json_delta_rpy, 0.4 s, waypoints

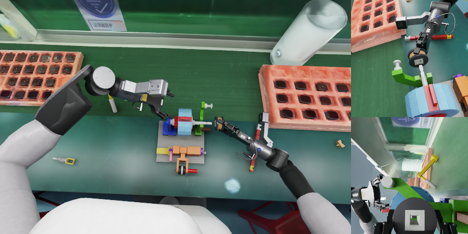R 369 -204 121, 50 86 3, 4 1 -100, 58. L 407 0 211, 5 -71 -70, -97 12 -19, 69. Camera 142 -32 841, 33 1 -94, 4 -100 0

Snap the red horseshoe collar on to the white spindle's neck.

{"right": {"position": {"x": -0.1, "y": -0.1, "z": 0.1}, "rotation": {"roll": -0.1, "pitch": 0.0, "yaw": 0.0}, "grip": 0.59}, "left": {"position": {"x": 22.5, "y": -27.7, "z": 42.1}, "rotation": {"roll": 27.7, "pitch": 4.3, "yaw": 5.2}, "grip": 1.00}}
